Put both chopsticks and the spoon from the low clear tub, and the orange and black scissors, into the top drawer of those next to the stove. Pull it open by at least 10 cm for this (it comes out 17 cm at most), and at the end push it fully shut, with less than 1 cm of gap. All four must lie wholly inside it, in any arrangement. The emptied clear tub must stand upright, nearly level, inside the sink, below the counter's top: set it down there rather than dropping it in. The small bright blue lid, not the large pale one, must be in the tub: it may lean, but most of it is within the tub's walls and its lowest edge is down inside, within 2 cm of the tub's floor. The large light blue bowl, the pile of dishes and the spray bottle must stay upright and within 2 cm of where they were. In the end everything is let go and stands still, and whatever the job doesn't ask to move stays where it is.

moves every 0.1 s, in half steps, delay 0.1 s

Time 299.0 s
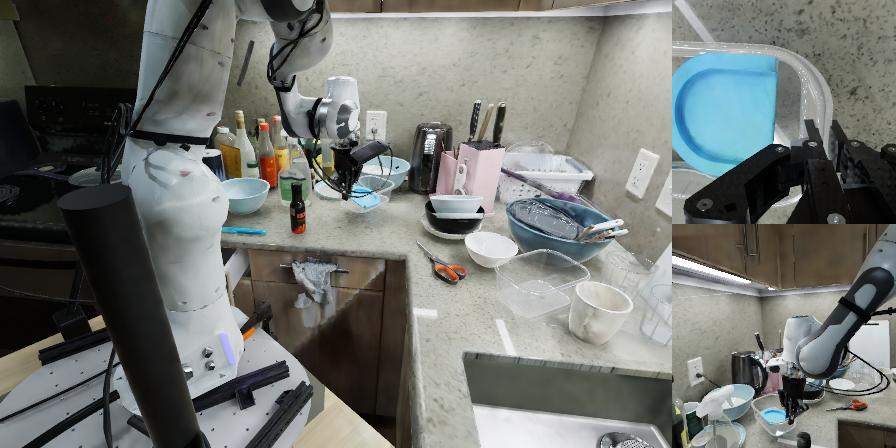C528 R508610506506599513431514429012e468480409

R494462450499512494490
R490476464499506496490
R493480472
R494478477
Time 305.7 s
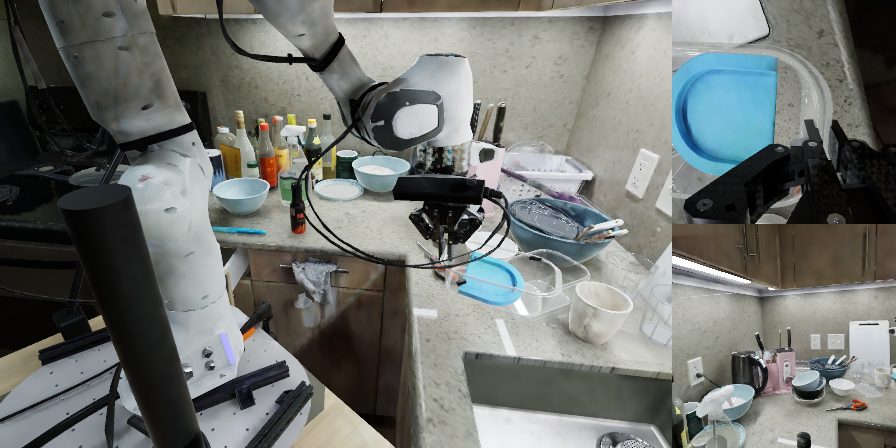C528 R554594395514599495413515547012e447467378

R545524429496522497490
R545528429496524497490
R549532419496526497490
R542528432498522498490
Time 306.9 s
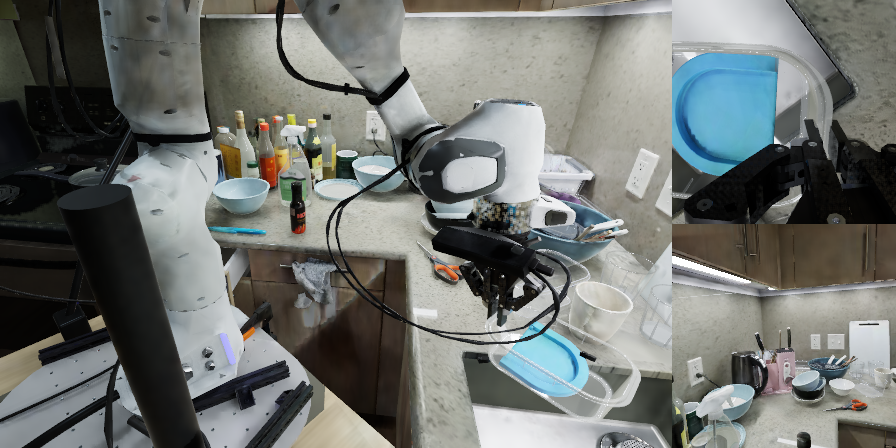C528 R569606367511599490433515573012e468472377

R541550438496524497490
R541556440496528497490
R544564437498532498490
R536554447498526500490
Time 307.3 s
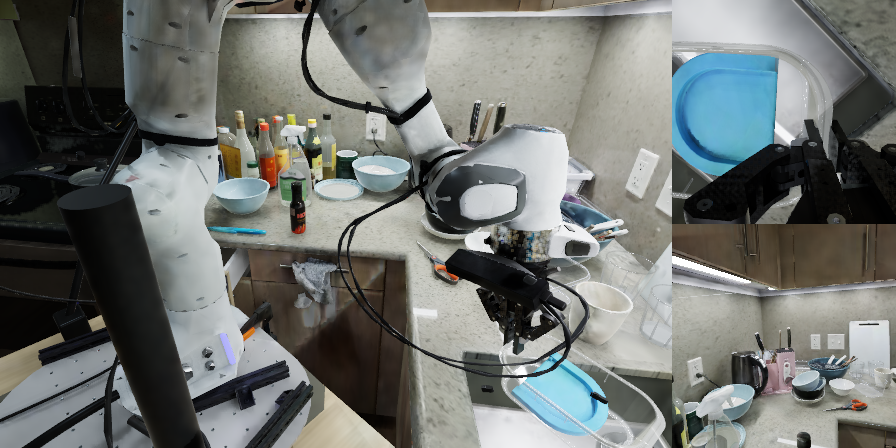C528 R574614357509599487445516582012e478477376

R535562449498528500490
R535570453498530498490
R535574453498532498490
R529562462498528498490
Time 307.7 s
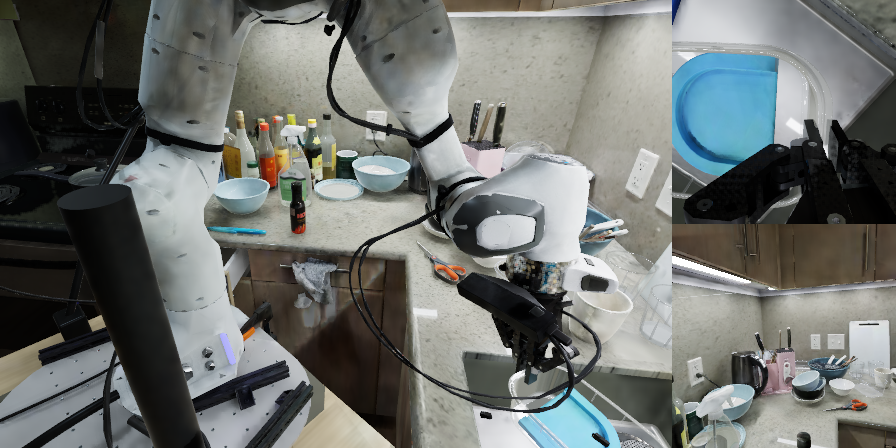C528 R578623351507599485456516589012e487482375

R524558470498524498490
R520550477501522496490
R515544482501520496490
R511538484501518496490e531530509
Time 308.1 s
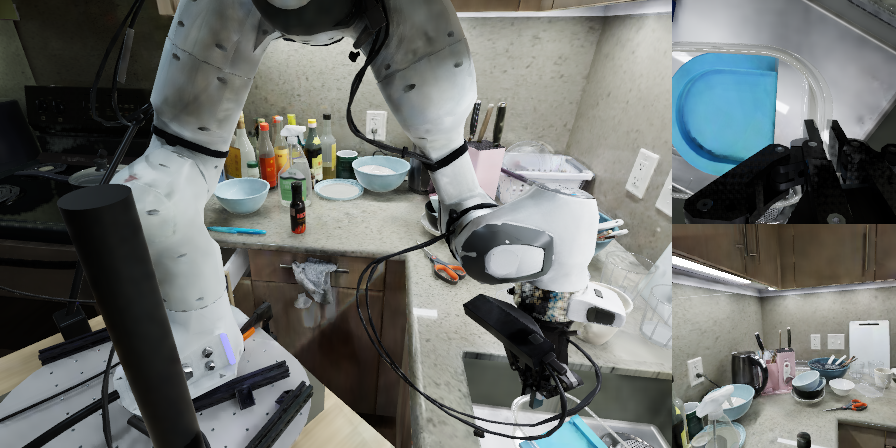C528 R580632347505599485467516593012e494488375

R511532486498516498490
R508526487498514498490
R510522490496510497490
R510520492498510498490
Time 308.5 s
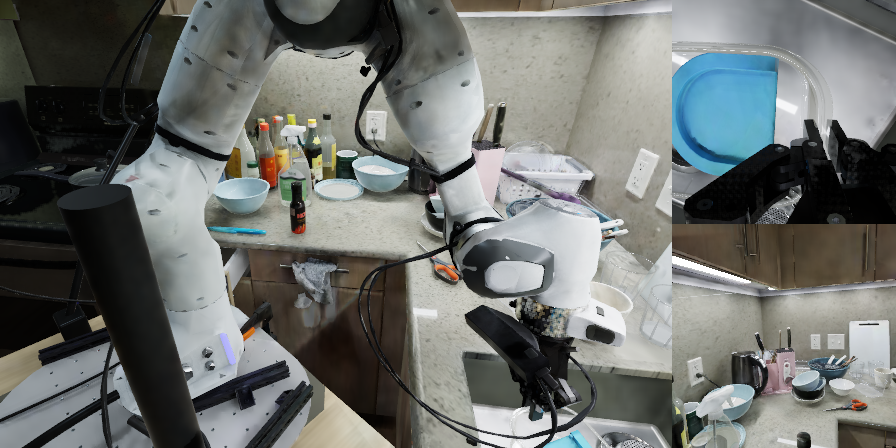C528 R581637346504599485474515595012e498492376

R508520491498510498490
R506518491498510498490
R506512491496508497490
R505506493496506497490
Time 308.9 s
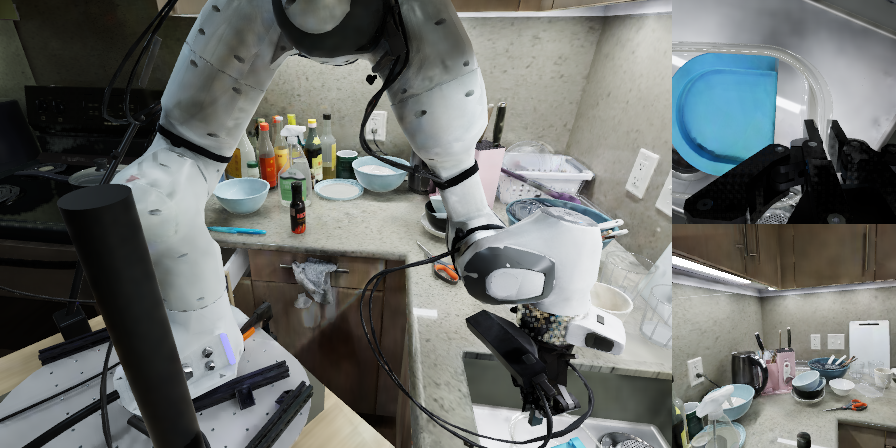C528 R581640345503599485477515596012e500494376

R505502493
R505500495
R503498494
R501500494
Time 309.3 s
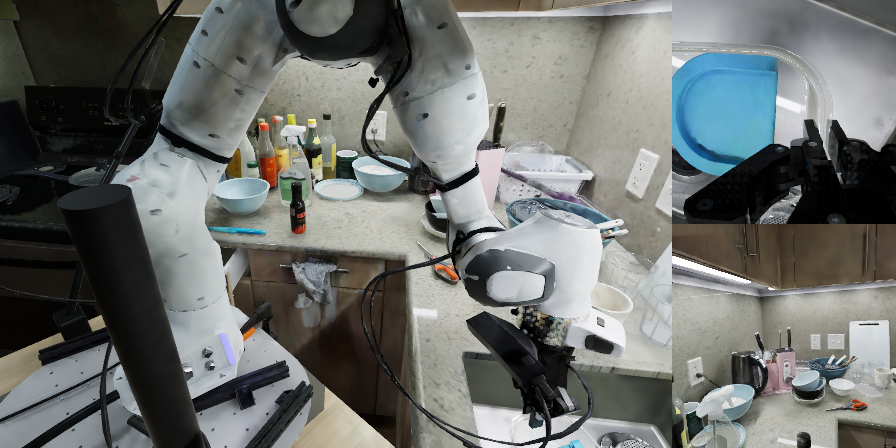C528 R582640345503599485478516596012e501494376

R501500496
hold
hold
hold
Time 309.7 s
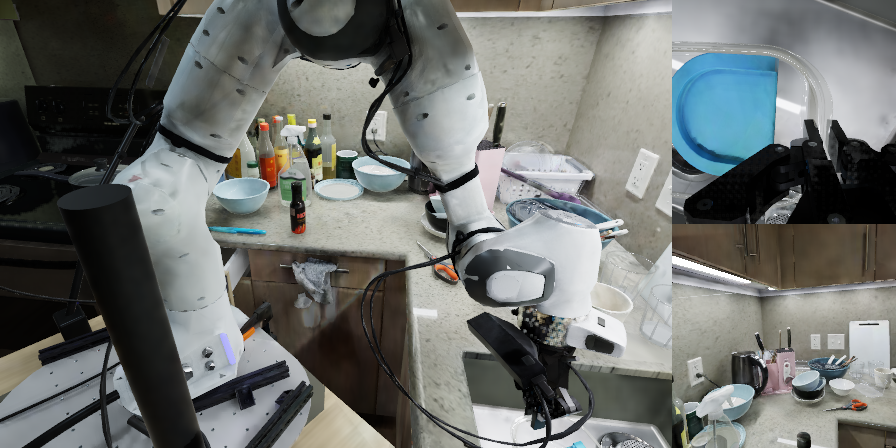C528 R582640344504599483479517596012e501495377

hold
hold
R494528501
R489558504
R485584505
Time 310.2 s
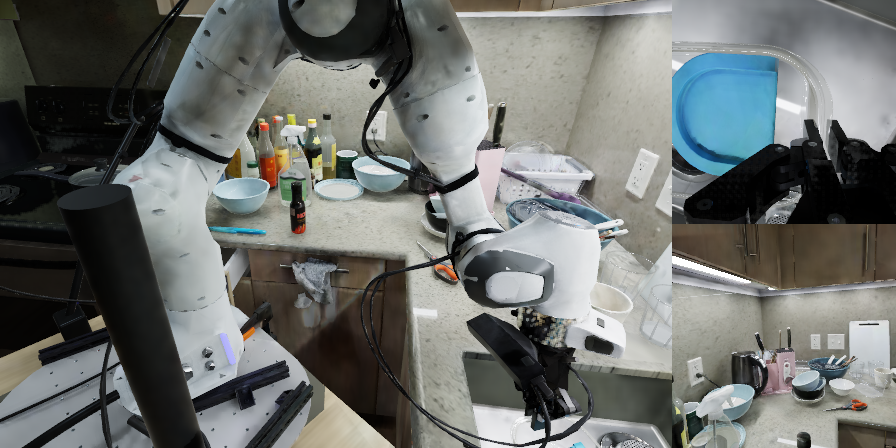C528 R582641344504598483480517596012e502496377

R483602507
R488596508
R497584508
R507560505
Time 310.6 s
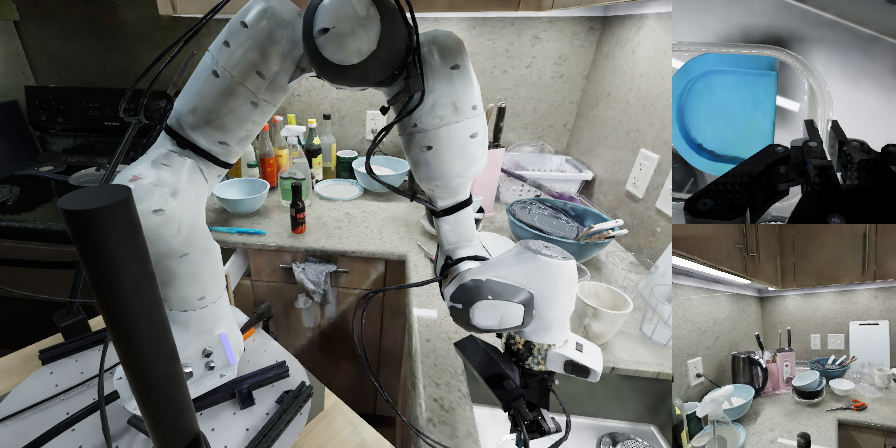C528 R579654345504598482479518596012e507502378

R513540504
R513524504
R513514504
R510508504504500499524
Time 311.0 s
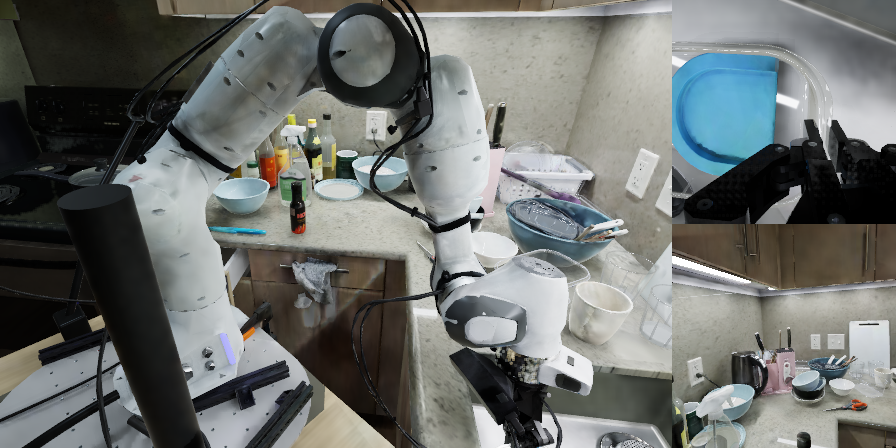C528 R579661345504598482479519596012e510507378

R510504504504500499524
R508504503504500499523
R505506505504500501514
R503506505506500501505
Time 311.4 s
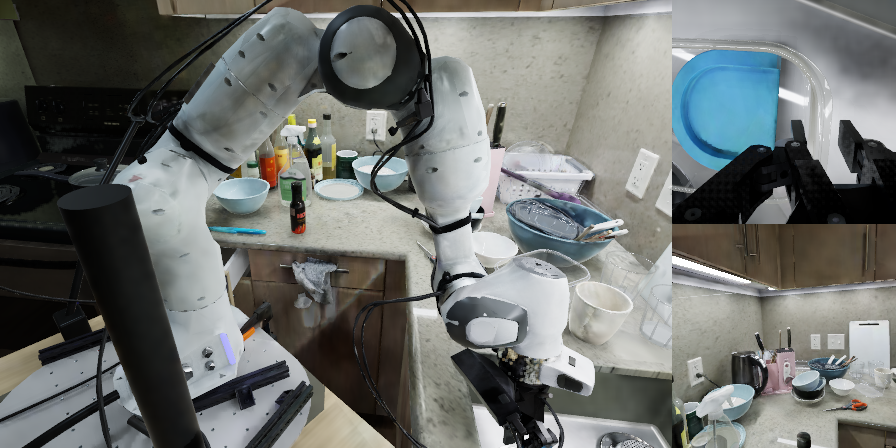C528 R579661345505598482479519596033e510508378

R501506504
R500504500
R500504500
hold
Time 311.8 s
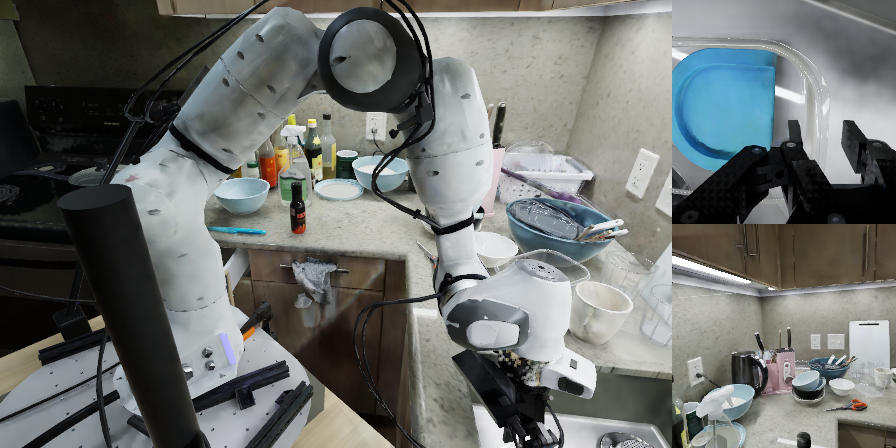C528 R580661345505599484481517597036e510508376

hold
hold
hold
R496478501
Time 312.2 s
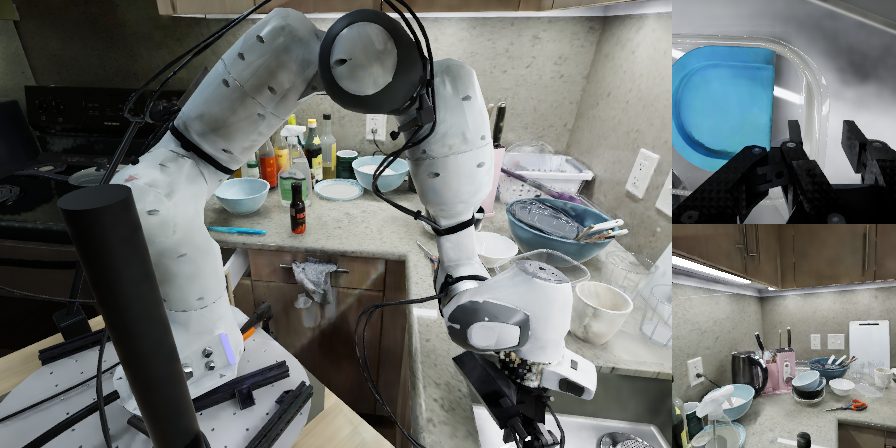C528 R580662345505599484479516596036e510508376

R495458505
R494428509
R491402515
R485376516500484500500
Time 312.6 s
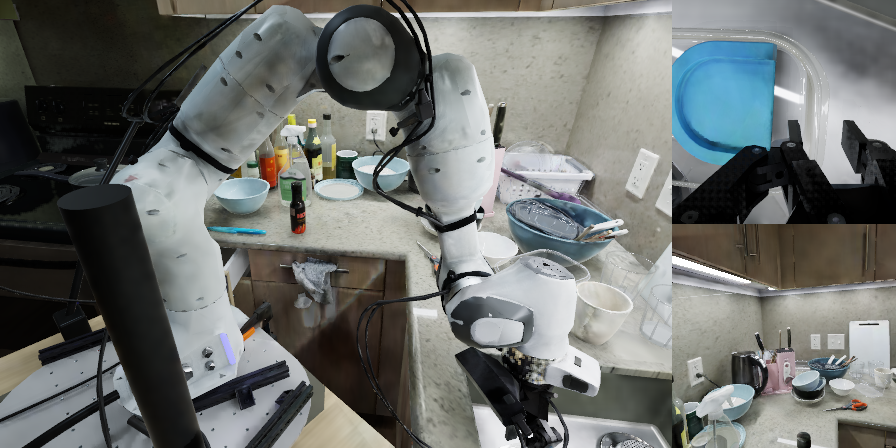C528 R581659346505599485479516597036e509506376

R475362514502468500500
R464356520502454502500
R456356529502448502500
R451362546502446502500
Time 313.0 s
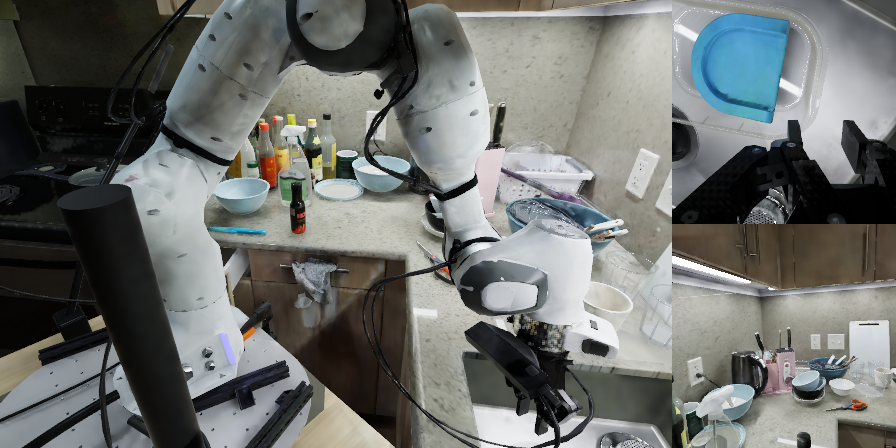C528 R583642348507599486465516592036e501496376

R449368562502444502500
R446378578502444500500
R446388586500444500500
R445402594500444500500
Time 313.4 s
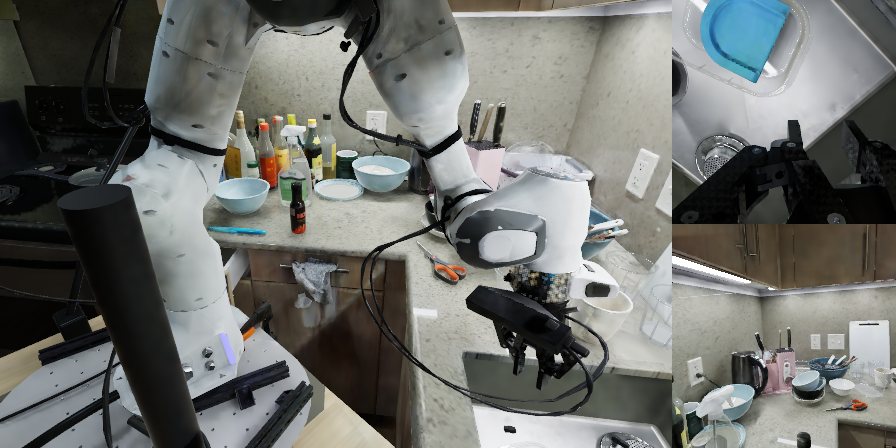C528 R582625356510599489440514579036e489484375

R446412598498444500500
R449430597498448500495
R451442593498450498495
R456458576498460498500
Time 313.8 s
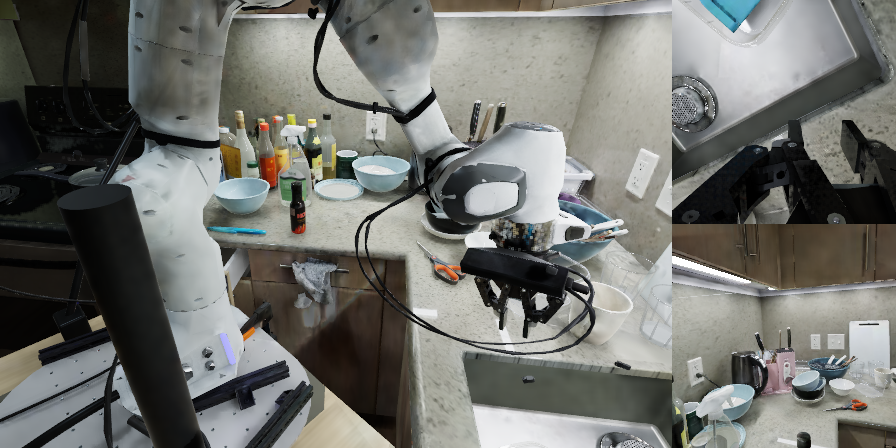C528 R579613371513599493421514559033e479477377

R460466576500462498500
R462472581500462500500
R464476577500464500500
R467480586500464500500
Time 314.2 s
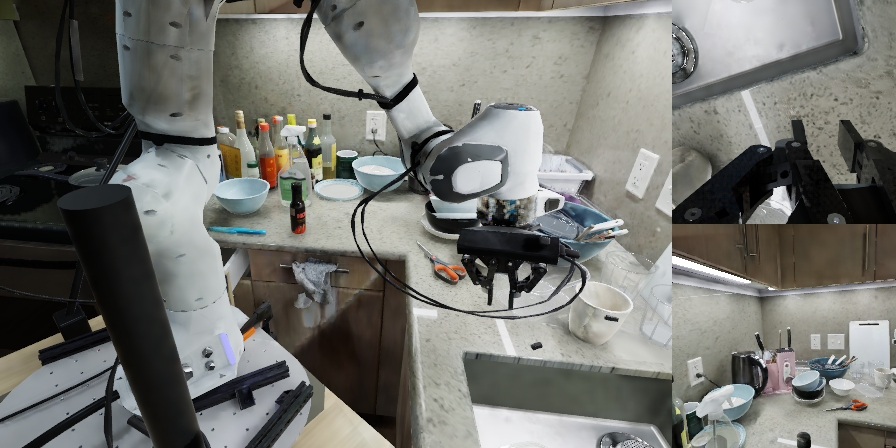C528 R576609383515599496410515542030e474475379

R468482590502462498500
R467486582502466498500
R469490584502466498495
R471494586500464498495
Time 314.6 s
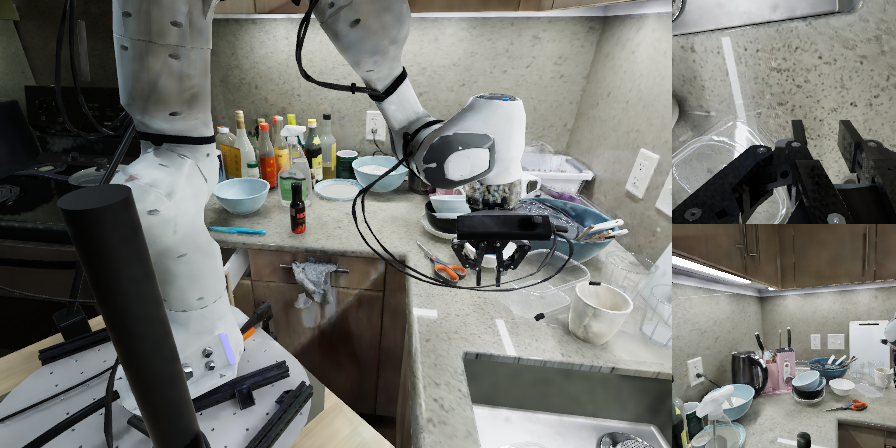C528 R575608396515599499404515523030e473474381

R474496579500466498500
R477502583501464496500
R483506586503462496500
R488510579503466496500
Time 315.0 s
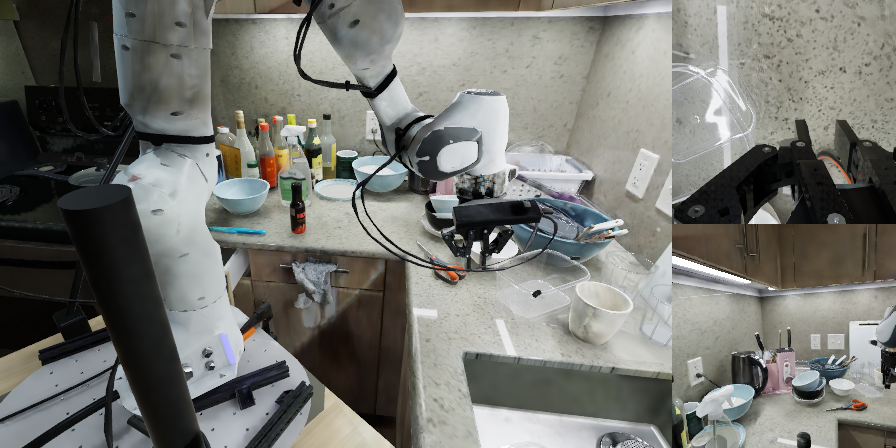C528 R572607408515599501401515505025e472474383

R493520584503466496500
R499528589503462494500
R502530580503466494500
R505536574503466494500
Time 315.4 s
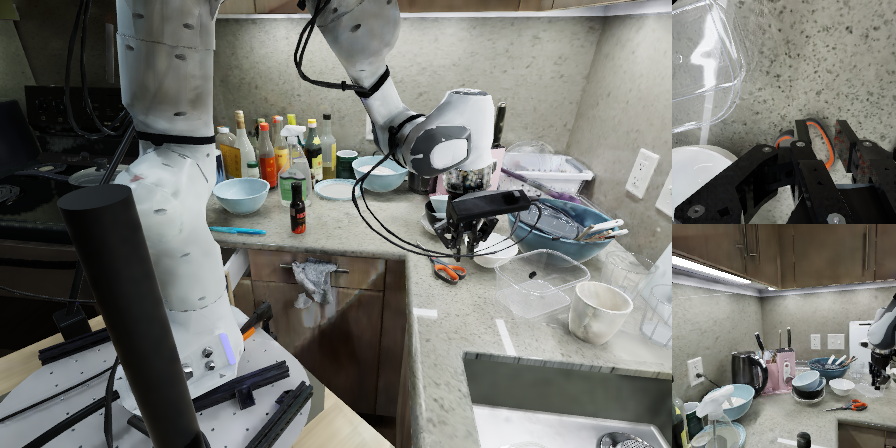C528 R570609420515599505402516486025e474475385

R509538565503468496500
R510538557503470496500
R510532546503476496500
R510532536503478496500
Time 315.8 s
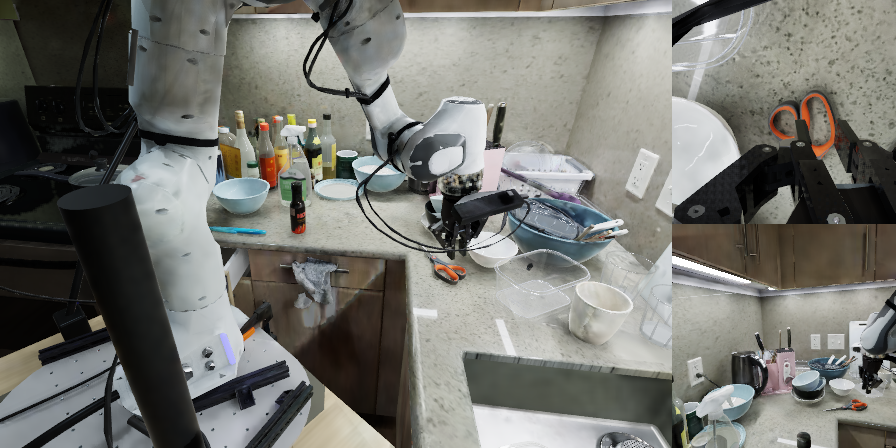C528 R570614429514599508406516470025e478478387

R510530526501480494500
R509528520501482494500
R507526516501484494500
R507524516501486496500
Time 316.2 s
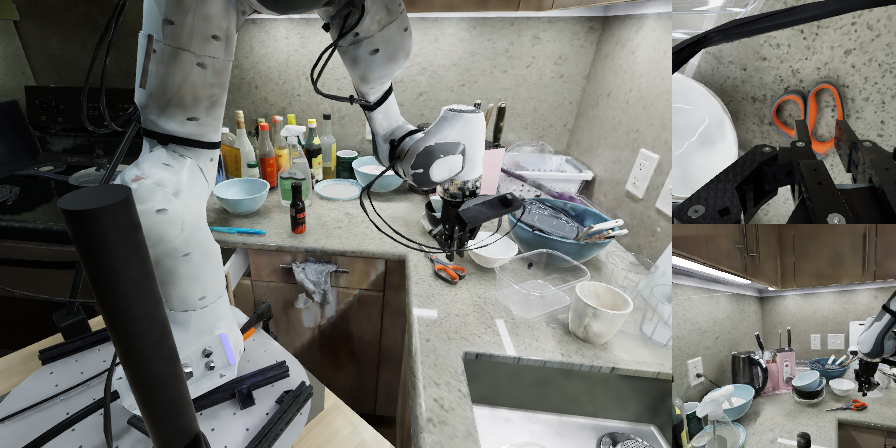C528 R571617433514599510409517461025e482480388

R507524516501486496500
R508522514501486496500
R508520512501488496500
R507514507503492496500
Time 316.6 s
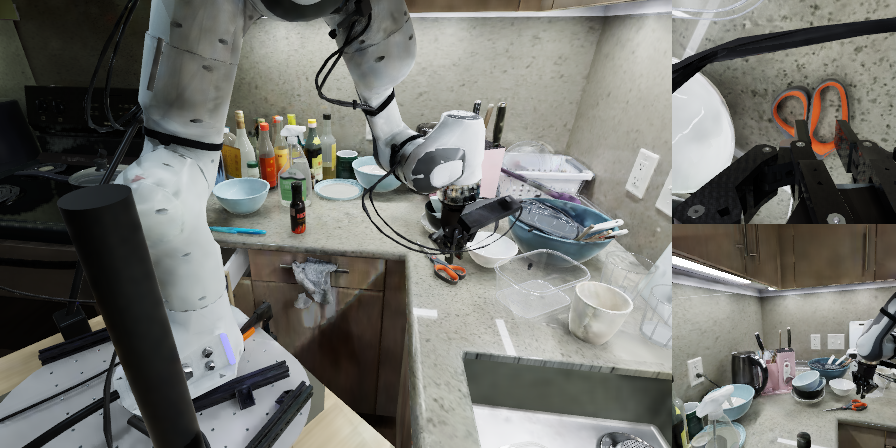C528 R571620434513599510412517455025e484481388

R507510505503496496500
R506506503
R504504503
R503504505
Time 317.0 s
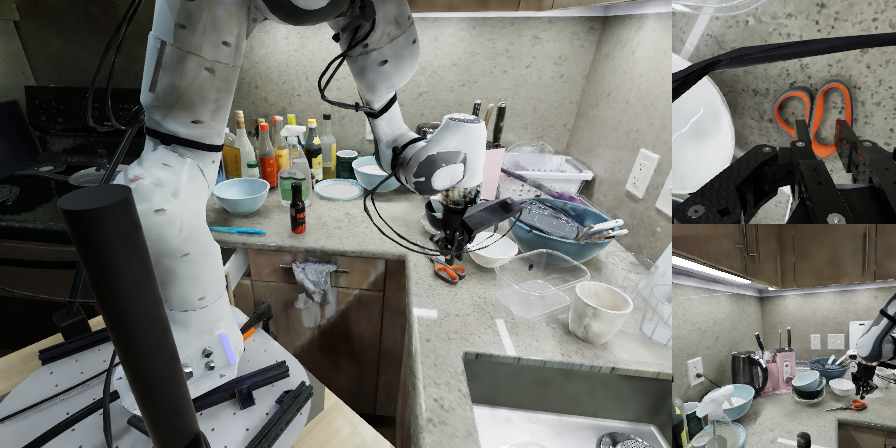C528 R572621434513599511413517453025e485482388

R503504505
R502504502
hold
hold
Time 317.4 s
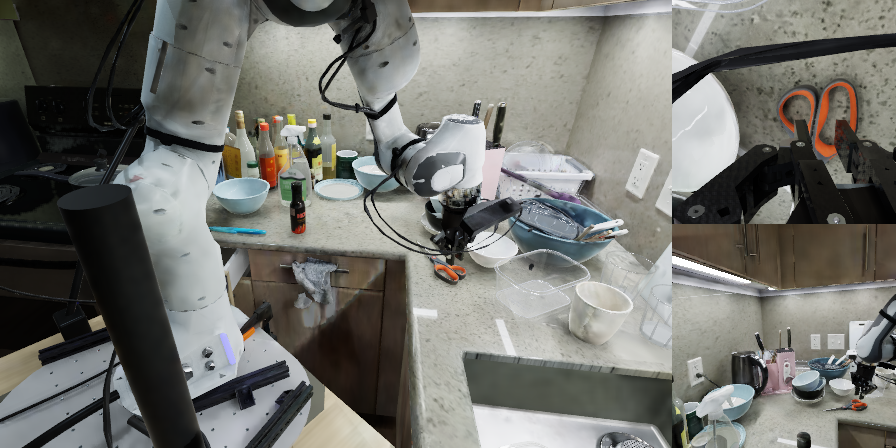C528 R572621435514598512414518453025e486483388

R496500497
R496500497
R496498499
R496498499
R496508499
R496514499
R496520501500502502500
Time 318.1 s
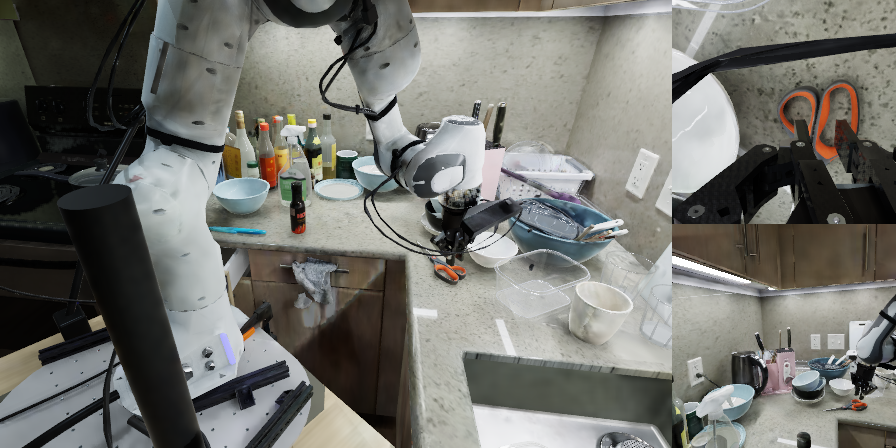C528 R572622435515598512414519452025e486483388

R498518502
R500518502
R504518503499502504500
R504520503
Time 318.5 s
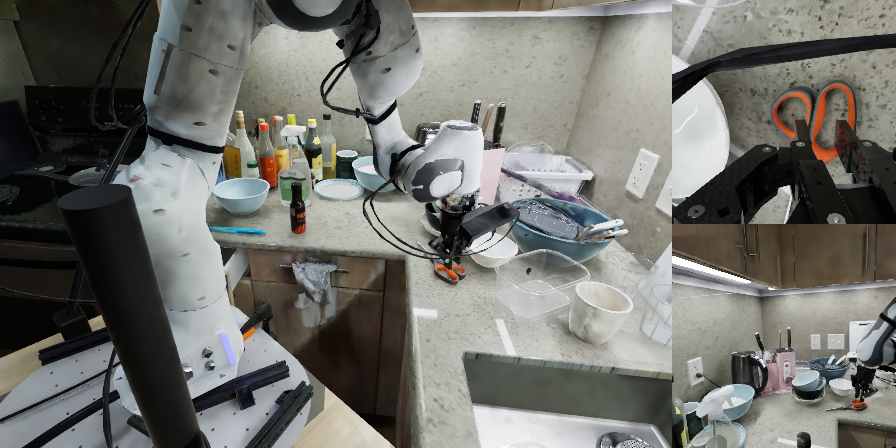C528 R571624435514598512414518452025e488484388

R507518505
R509514506
R511508506
R513504504
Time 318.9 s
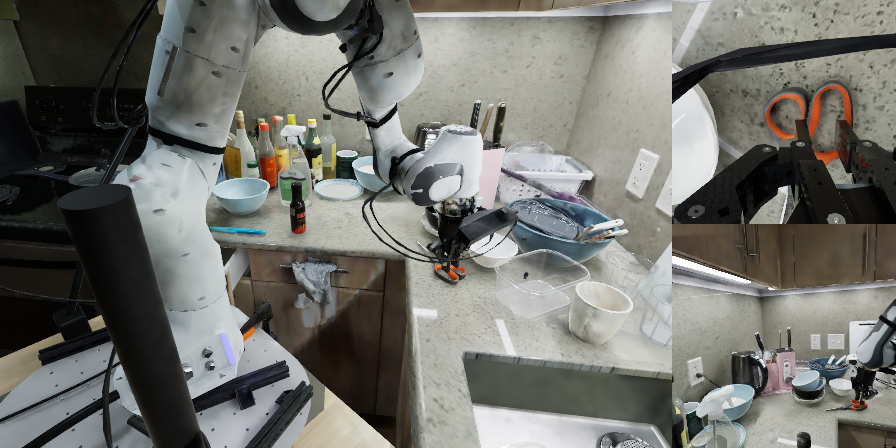C528 R570627435512599512414517452025e489485388

R513502504
R513502504
R511502504
R510502504
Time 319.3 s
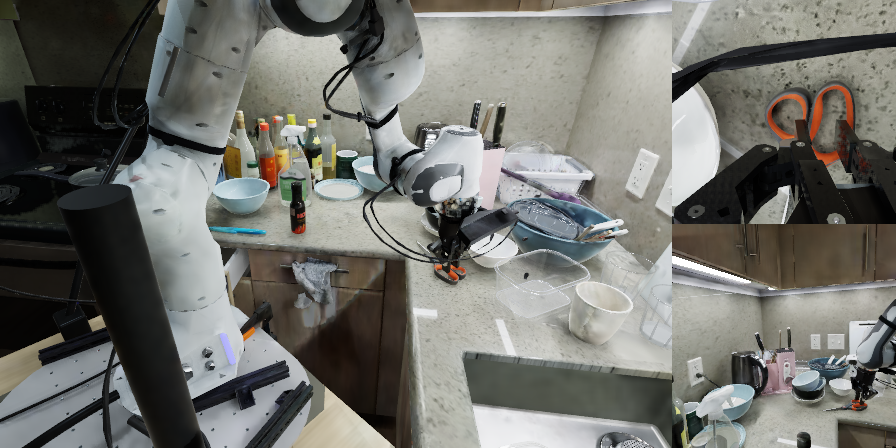C528 R571627435512598512414517452025e489485388

R508502501
hold
hold
hold
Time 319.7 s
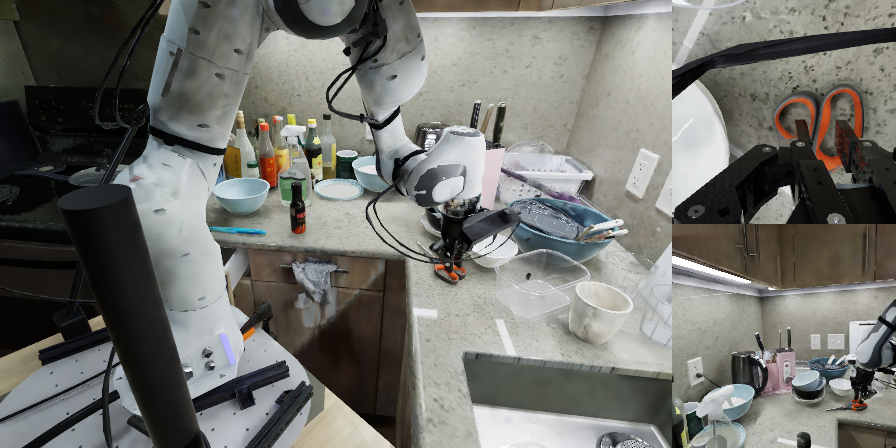C528 R572627436513598512413517453025e490486388

R496498499
R496498499
R496498497
R496498497
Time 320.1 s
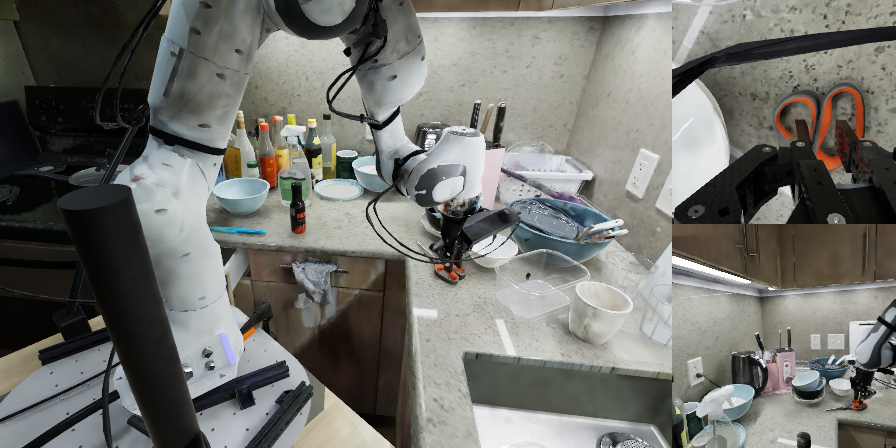C528 R572627436513598512413517453025e490486389

R498498498
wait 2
R500506500502502502500
R500514502
R502522502
R503528505501502504500
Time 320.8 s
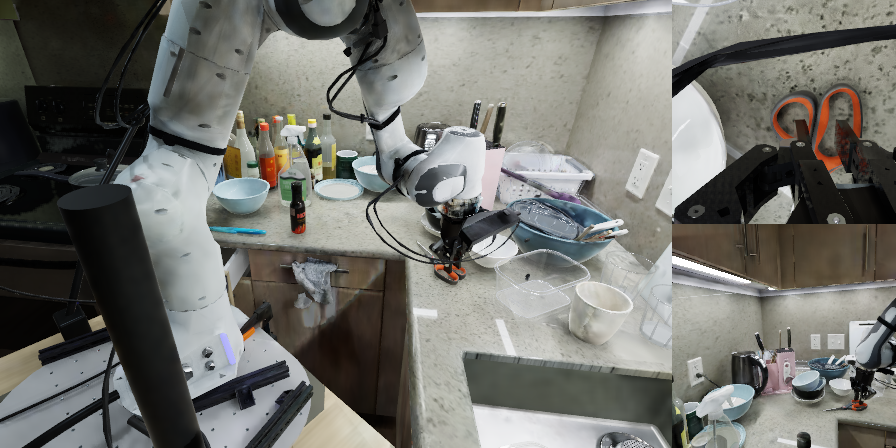C528 R572628436512599512413516453025e490486389

R505528505
R507526507
R507522507
R505518507
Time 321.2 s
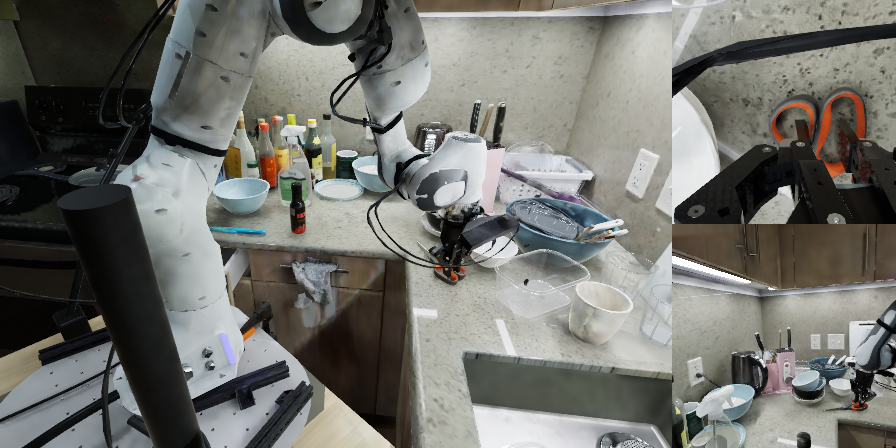C528 R572631436510599512413515454025e492487389

R505512505
R505510505
R506508503502500500475
R504508503502500500475
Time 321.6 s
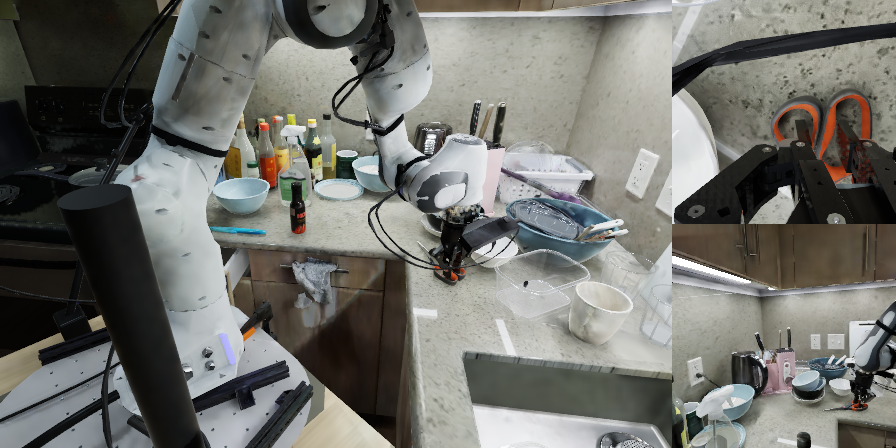C528 R572632436510599512412514454024e493488389

R504506503502500500478
R502506502502500500481
R502506502502500500481
R500506502502500502481
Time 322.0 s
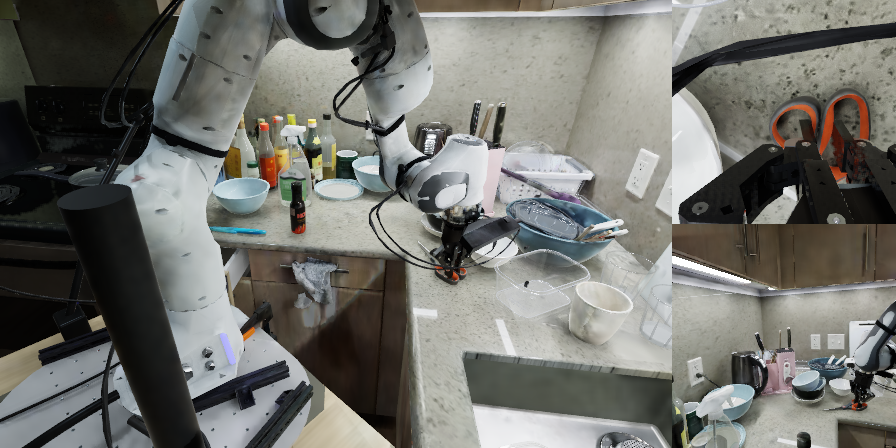C528 R573632436510599512412515454019e493489389

R500506502
R498506502
R496506501
R496506499
R484470499498504500490
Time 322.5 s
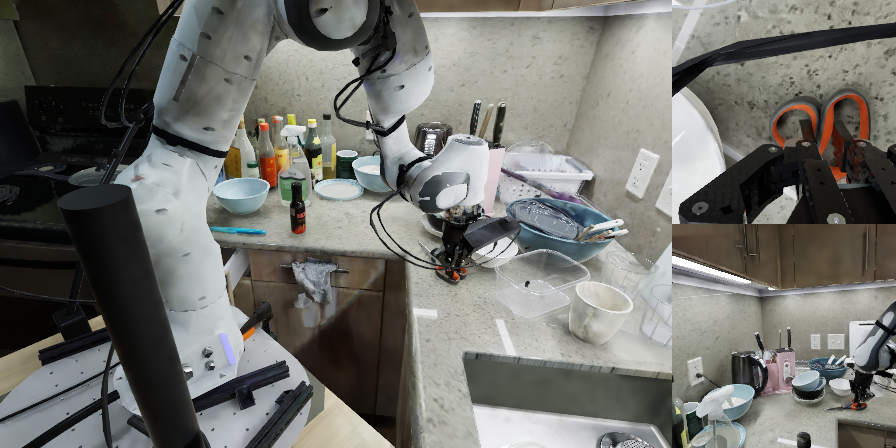C528 R573632436510599512412515454019e493489389

R472436497494508497490
R436406495491512494490
R400378491485512491490
R407390486487510492490
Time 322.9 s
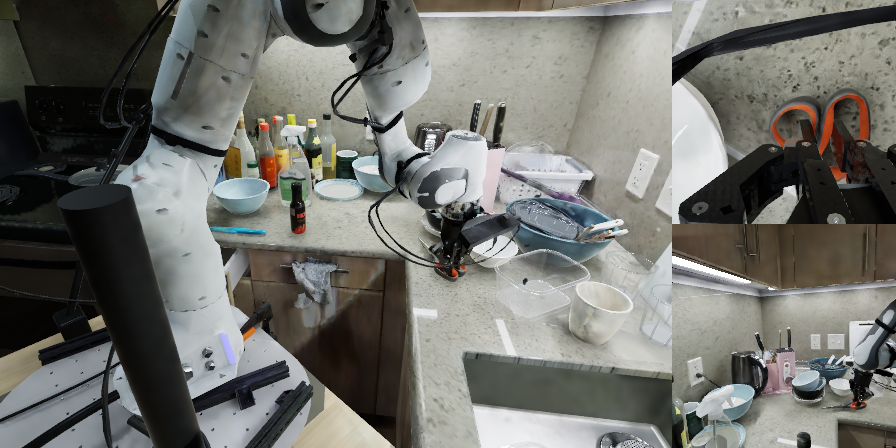C528 R571629438510599511411514457019e490487389

R408404478487508494490
R422426470489506494490
R431444468489506494490
R440452471491504494490
